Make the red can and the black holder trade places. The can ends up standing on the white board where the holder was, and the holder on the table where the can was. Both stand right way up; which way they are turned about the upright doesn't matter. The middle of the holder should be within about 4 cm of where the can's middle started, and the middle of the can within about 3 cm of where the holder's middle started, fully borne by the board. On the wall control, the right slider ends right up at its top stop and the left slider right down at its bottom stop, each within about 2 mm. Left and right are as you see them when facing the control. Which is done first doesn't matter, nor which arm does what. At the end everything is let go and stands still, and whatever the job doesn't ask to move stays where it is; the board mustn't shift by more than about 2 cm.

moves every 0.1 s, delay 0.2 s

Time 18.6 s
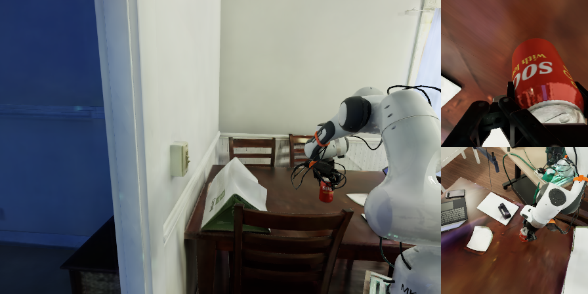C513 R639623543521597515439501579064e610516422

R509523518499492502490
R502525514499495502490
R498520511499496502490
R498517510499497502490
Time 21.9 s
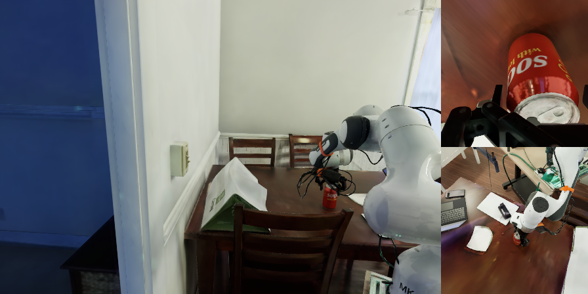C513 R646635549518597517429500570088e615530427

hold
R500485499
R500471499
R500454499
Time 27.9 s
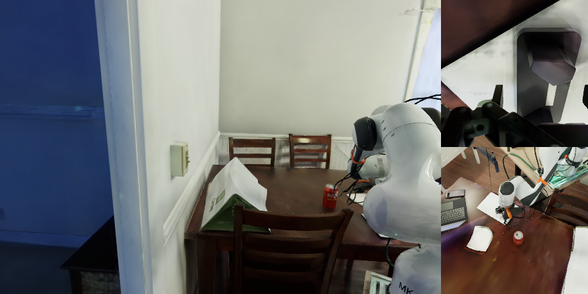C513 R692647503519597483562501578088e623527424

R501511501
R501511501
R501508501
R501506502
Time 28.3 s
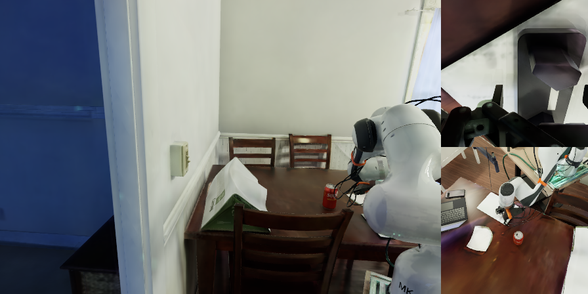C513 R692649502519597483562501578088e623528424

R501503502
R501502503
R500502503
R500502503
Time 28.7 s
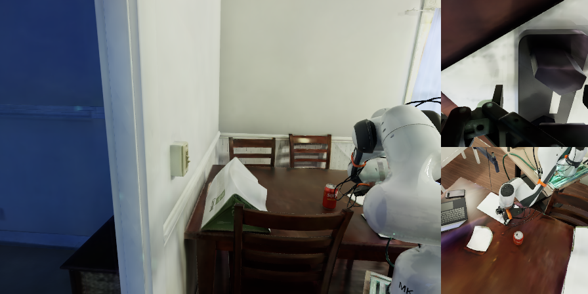C513 R692650502519597483562501578087e623528424

R500502502501498500460
R501502501501498500460
R501502500500498500460
R500501499500499500460
R500500498500499500460
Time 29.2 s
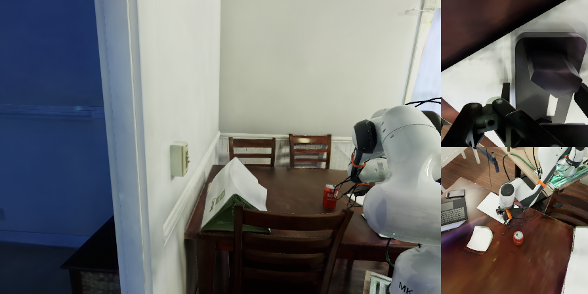C513 R692651503519597485562500579068e623529424

R500500498500500500460
R500500498500500500460
R500500498500500500460
R500500498
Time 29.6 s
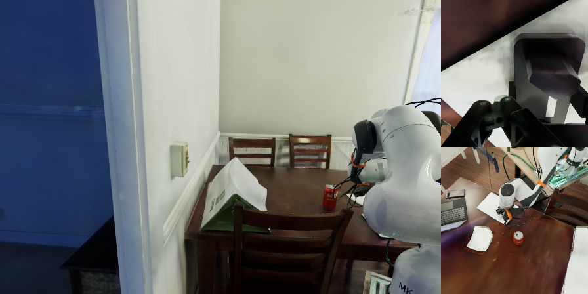C513 R692651503519597485561500579061e623529424

R500500498
R500500498
R500500498
R500500498
R500500498
R500500498
R500500498
R499500498
R499500498
R499500498
R499500498
R499500498
R499500498
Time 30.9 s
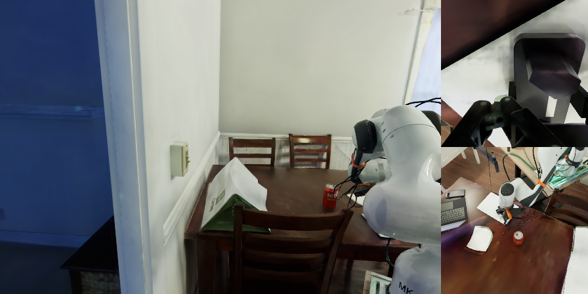C513 R692651503519597486561500579061e623529424

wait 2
R497486500
R496473500
R482467502499496500490
R469464505500493500490
R462466505499491500490
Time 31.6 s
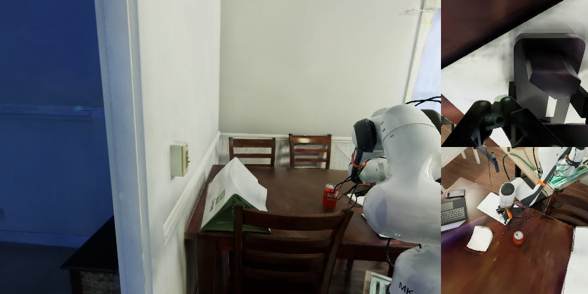C513 R692650502519597485561500579061e622527424

R456474504499489500490
R455481504500488499490
R455486504500487498490
R467489503500490498490
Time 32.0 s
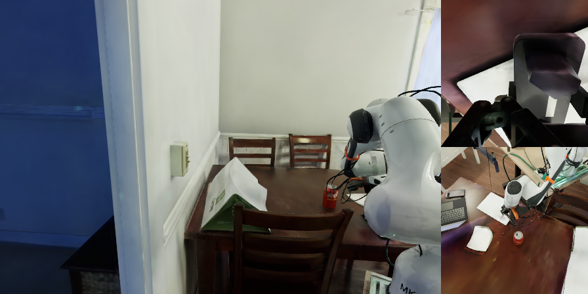C513 R681644504519597486554501584061e617520423

R467489504500490498490
R465488506501489498490
R460487507501488499490
R468487507501490499490
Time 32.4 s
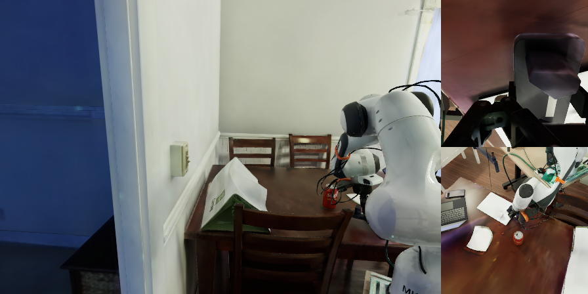C513 R668644504521597488546502589061e611515422

R465487509501490499490
R464487511501489499490
R459488512502487499490
R468488511502490499490
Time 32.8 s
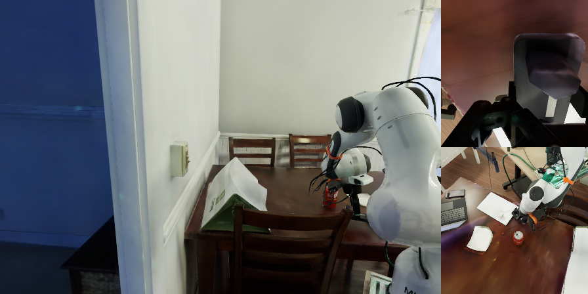C513 R657643505522597489537502593061e606512421

R466488513502491499490
R465487515501492499490
R461487517501492498490
R469488516501494498490
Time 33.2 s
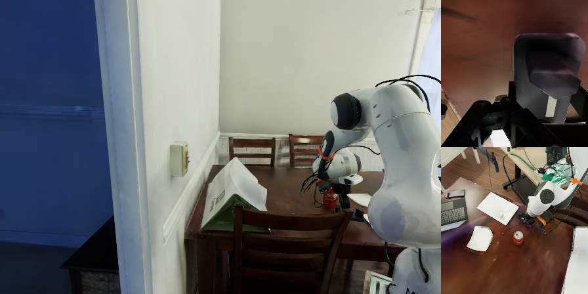C513 R645643506522597492528502596061e601510420

R467488517501497498490
R466488519
R461488521
R470488520
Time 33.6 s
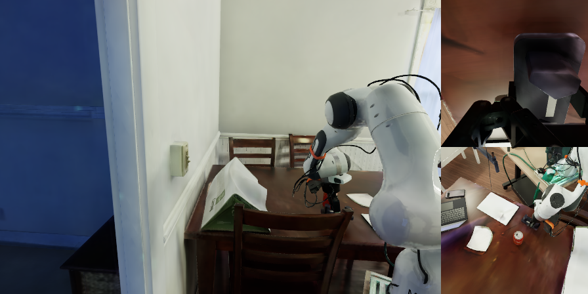C513 R634643509522597494521502598061e597510420

R468488523
R467488525500502498490
R463489528500503498490
R471491526500503498490
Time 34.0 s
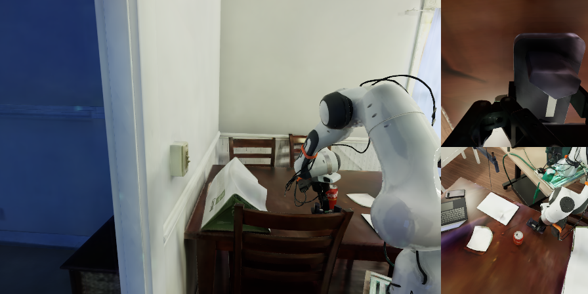C513 R623643512522597495520501598061e593510420

R469494527500503497490
R467496528500503497490
R462497530499503498490
R471496527499503498490
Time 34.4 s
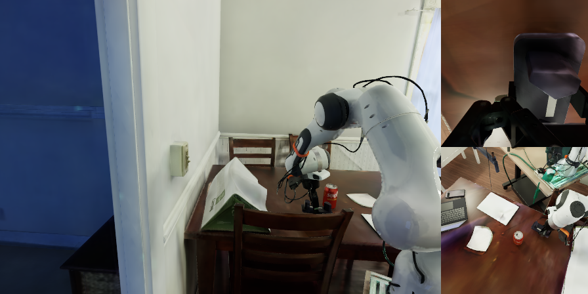C513 R612641516522597495520500598061e589511420

R476505525500503498490
R483512523500503498490
R487515520500503498490
R491517518500503498490
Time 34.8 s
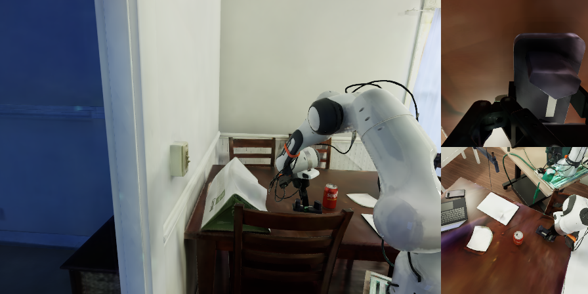C513 R603642520523597495519500598061e586515422

R494515517500504499490
R496511516500504499490
R497508516501504499490
R497506516501503499490
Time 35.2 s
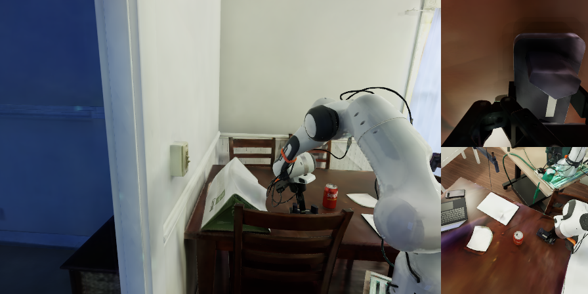C513 R601649521523597494519501598061e585520424

R497505515501503500490
R497505516501503500490
R497505516502503500490
R497503515502503500490
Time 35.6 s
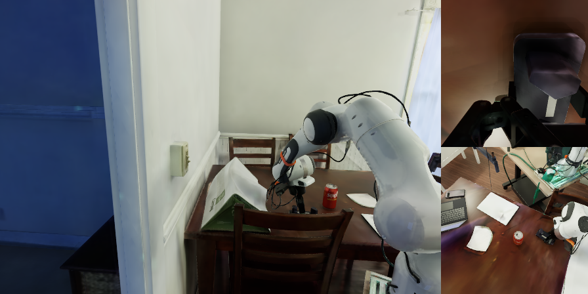C513 R601652521524597494519502598061e584522425

R497501514502503500490
R497500513502503500490
R497500513502503500490
R497500513502503500490
R497500513502503500490
R497500513502503500490
R497500512502503500490
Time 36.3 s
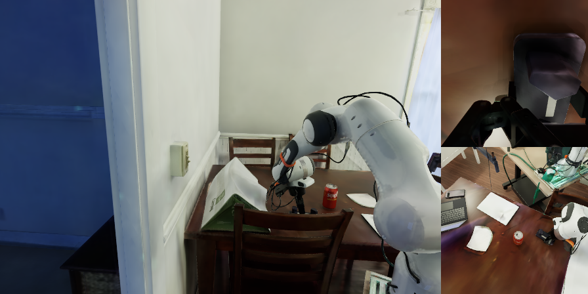C513 R601653521524597493520502598061e584523425

R497500510501502500526
R498500507500501500526
R500500503500500500526
R501499500499500500519
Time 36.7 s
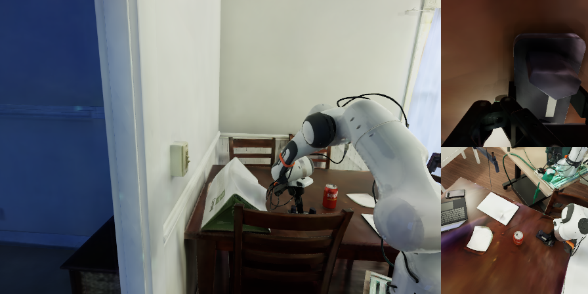C513 R600653523524597495522500598064e584525426

R502497498499500500510
R501496498
R501496498
R500497498
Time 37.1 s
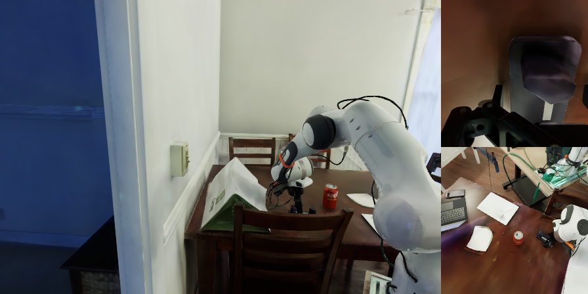C513 R600654524523597495522500597087e585526426

R500498497
R500498497
R500498498
R501498498
R501498498
R501498498
R500498498
R500498497
R500499497
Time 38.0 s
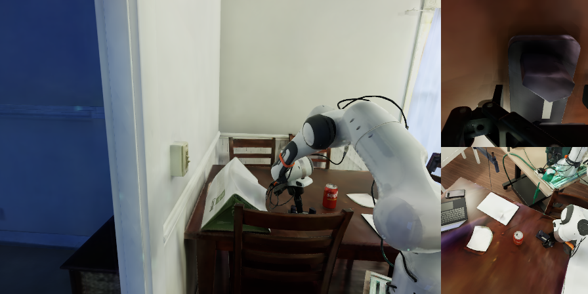C513 R600653524524597495522500597087e585526426

R500499497
R500500498
hold
hold
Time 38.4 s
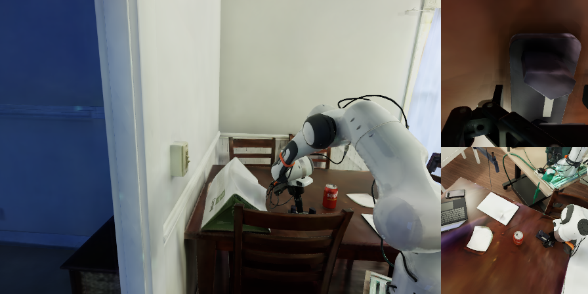C513 R600653524524597494522500597087e585525426

hold
R497487501
R494474502
R490457503
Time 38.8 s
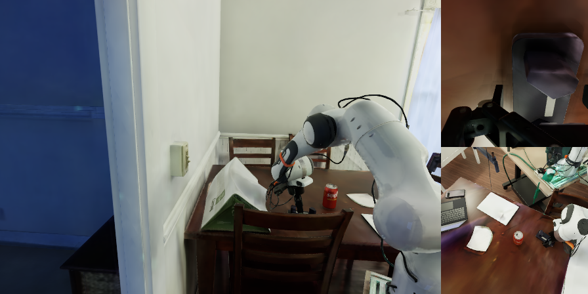C513 R600653524524597494522500597087e585525426

R487444502
R495442503499495499500
R504446504499491499500
R519455506499484499500
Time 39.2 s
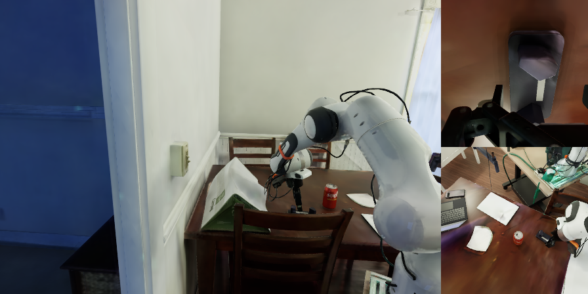C513 R597641525523597495522500598087e585520424

R530463507499479499500
R538467509499476500500
R541469510500475500500
R540471514501474501500
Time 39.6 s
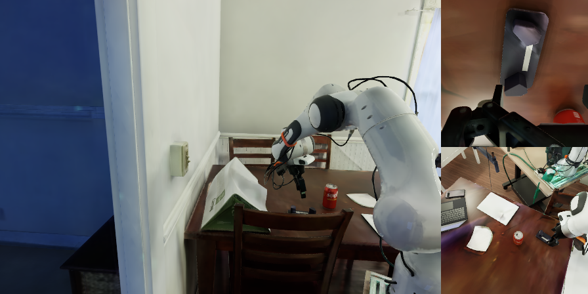C513 R601626528525597498506500600087e587512420

R538473516502474501500
R537479519502473501500
R538484521502473501500
R540492524502473501500
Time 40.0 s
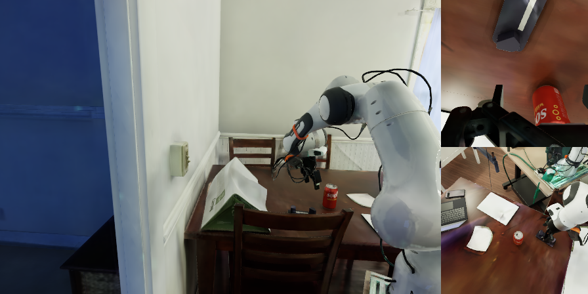C513 R614617531525597503480502598087e593507418

R542497527502473501500
R544502531502473501500
R546504535502473501500
R544508538503474500500
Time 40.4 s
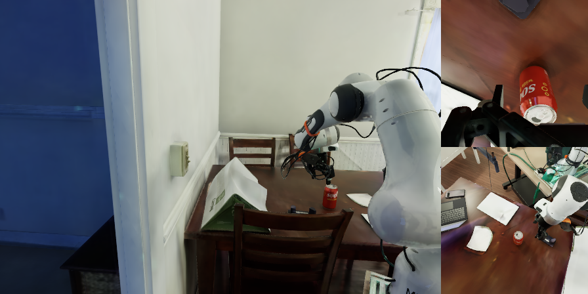C513 R626613534522597509454502589087e600506417

R542511539503476501500
R528512534503483501500
R515511528503491501500
R504510523504496501500
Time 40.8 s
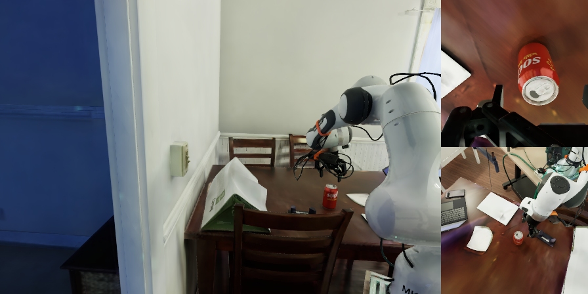C513 R640612539519597513433503574087e607509418

R498508520504498501500
R498507518503499501500
R501506517503499501500
R502506515503500501500
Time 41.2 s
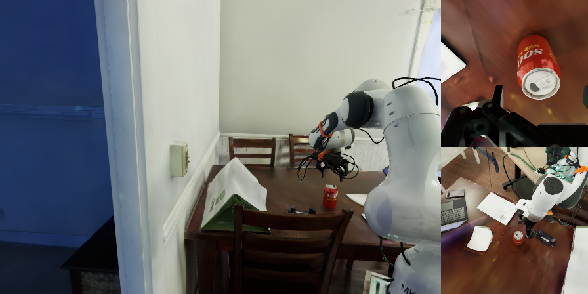C513 R642613542518597515429503571087e610512420

R502505511
R503502507
R503499503
R502497500
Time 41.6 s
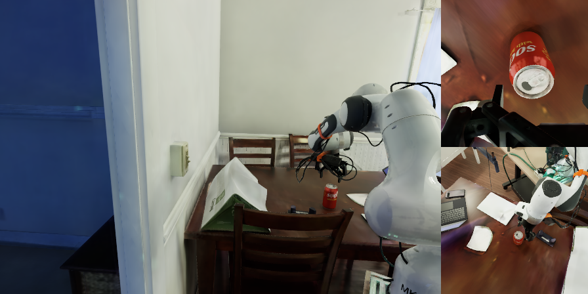C513 R641615545517597517429500570087e610515422

R501497499
R500498497
R499499497
R499499497
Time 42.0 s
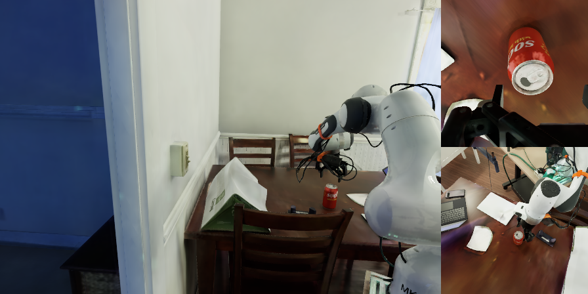C513 R642615546517597518429500570087e610516422

R499499497
R499499497
R499499497
R499499497
R501511496
R503522495
R505533497
R507538501
R507537505
R505526506
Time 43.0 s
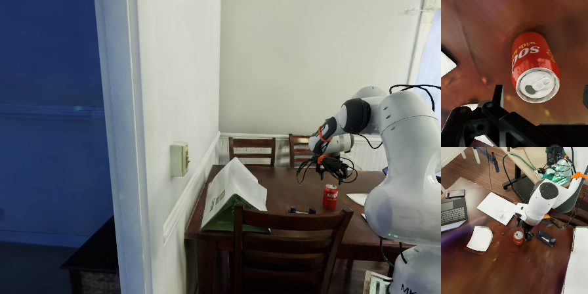C513 R643619545517597516429501571087e610517423

R505521508
R504516510
R504514511
R504514511
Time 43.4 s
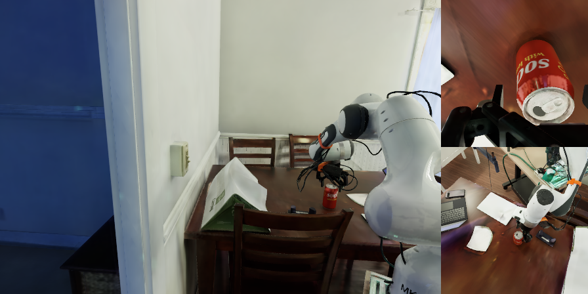C513 R644627544517597516429501571087e611521424

R505514510
R505514510
R505514509
R504514509
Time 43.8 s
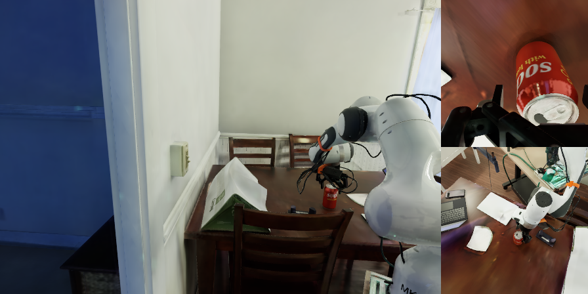C513 R644630544517597516429501571087e611523425

R503511509
R503508509
R503506509
R503504508
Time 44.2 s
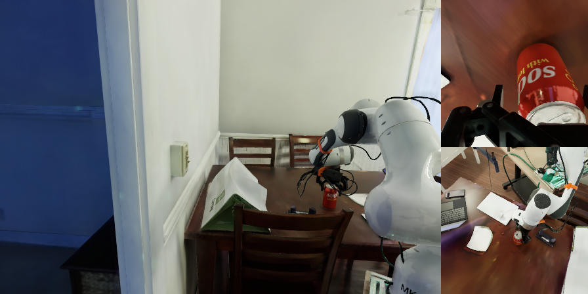C513 R645633545517597516429501571087e612525426

R502504507
R501503505501500500460
R500502503500500500460
R499501501500500500460
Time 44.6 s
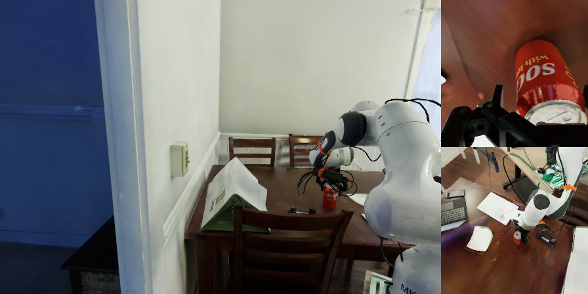C513 R646634546517597517429500571085e612526426

R499500500500500500460
R499500498500500500460
R499500498500500500460
R499500498500500500460
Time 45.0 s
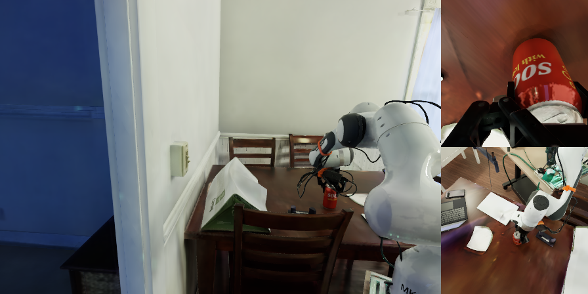C513 R646634547517597517429500570064e612527427

R499500498500500500460
R499500498
R499500498
R499500498
R499500498
R499500498
R499500498
R499500498
R499500497
R499500497
R499500497
R499500497
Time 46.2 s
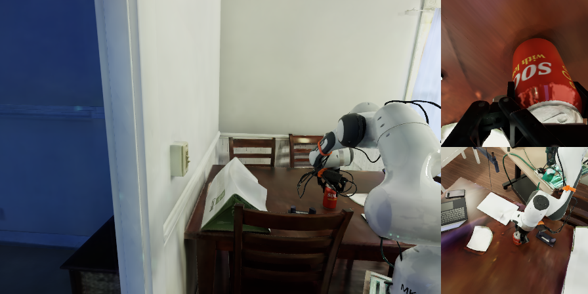C513 R646634547517597518429500570063e612527427

R499500498
R499500498
hold
hold
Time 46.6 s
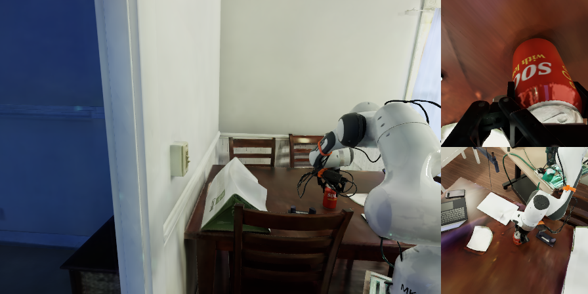C513 R646634547517597518429500570063e612527427

R501487498
R501475498
R511468490499505500490
R520465481499511500490
R531472471498516500490
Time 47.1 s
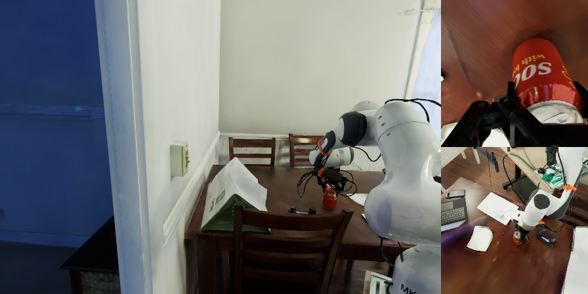C513 R645633547517597518429499570063e612525426

R537481465499520501490
R535489466499519501490
R534493466499520501490
R534494467500520501490
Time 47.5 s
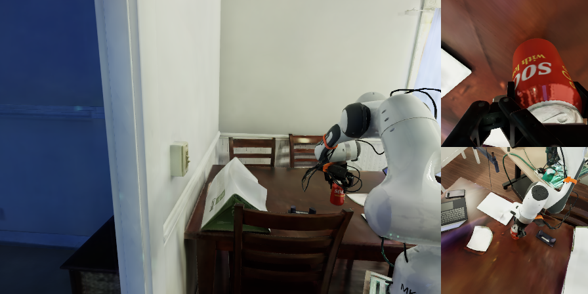C513 R653626540520597515438500579063e613519423

R530493472501519501490
R531492472501519500490
R533491473502520500490
R530491476502519500490
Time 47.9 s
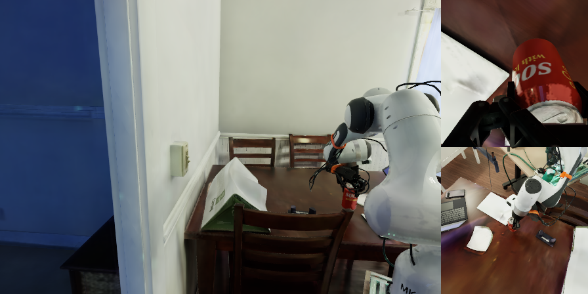C513 R663627530522597509453502588063e614514420

R532491476503519500490
R533492475503520500490
R531492478503519500490
R533492477503519500490
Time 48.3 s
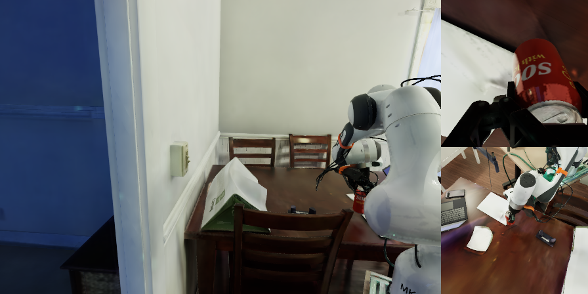C513 R673627520523597505470503595063e615511418

R534492477503520500490
R531491479503518500490
R531492480503518500490
R528493482502518500490
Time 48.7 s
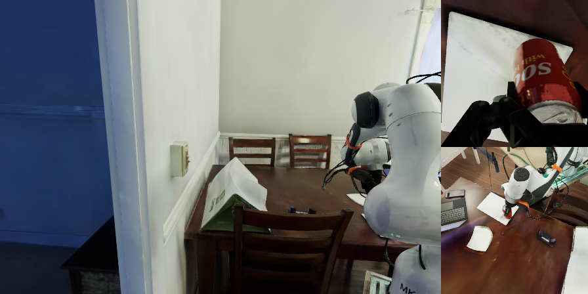C513 R682627511524597501488502599063e617509417

R524493486502516500490
R517499492502512500490
R510504498501507500490
R506507502501504500490
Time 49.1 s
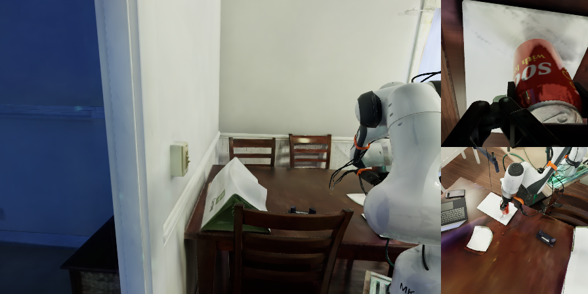C513 R691627504524597498503501600063e618508416

R505508506502503499490
R505508509502503499490
R506508511503502499490
R506508513503502499490
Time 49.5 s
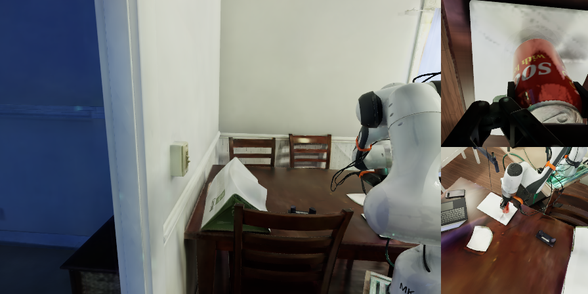C513 R691630500523597496506503600063e619509416

R506507514503502499490
R506505513503501499490
R506502513503501498490
R506500513503501498490
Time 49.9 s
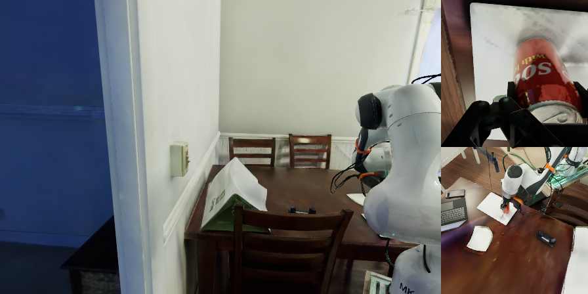C513 R691632500523597495507503600063e619510416

R505500512503501499490
R505500512503501499490
R505500512503501499490
R505500512503501499490
R505500512503501499490
R505500510502501499524
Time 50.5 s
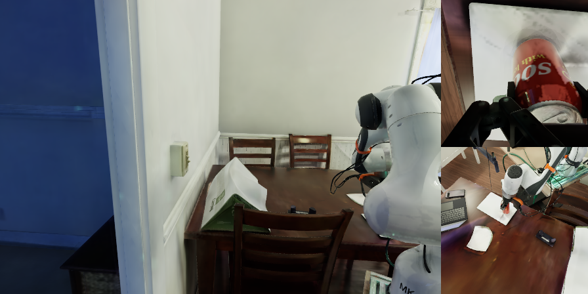C513 R691633500523597496507503600063e619510416

R504500509502501499524
R504500507501501499524
R503500506500501499517
R503500503500500500508
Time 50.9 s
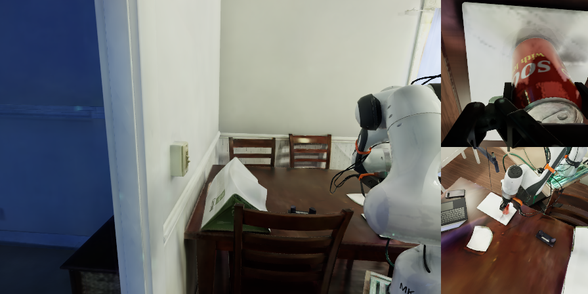C513 R692633502524597498508500600075e619510417

R502500501
hold
R501499498
R500499498
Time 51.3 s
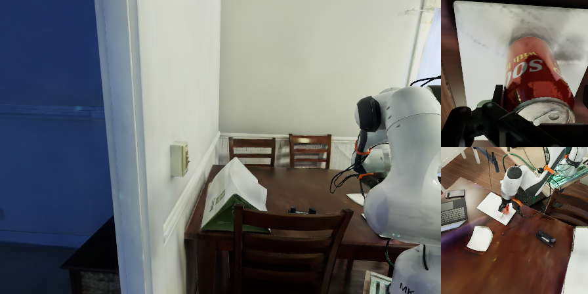C513 R692633503524597499508499600087e619511417

R499499498
R498499498
R498499498
R498499498
R498499498
R498499498
R498499498
R498499499
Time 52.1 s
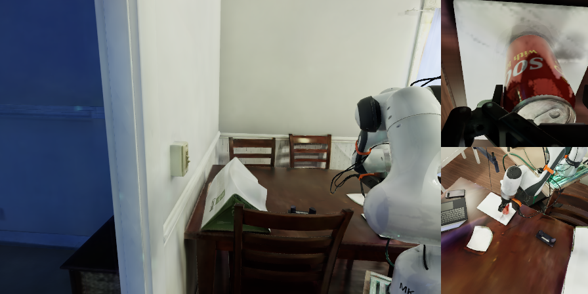C513 R693633503524597498508500600087e619512417

R499499499
R499498500
R499498500
hold
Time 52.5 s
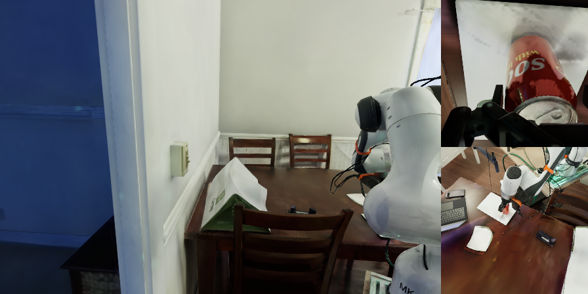C513 R693633503524597498508500600087e619511417

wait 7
R493488500
R488475500
R479456500
R472441498
R459437492500501503500
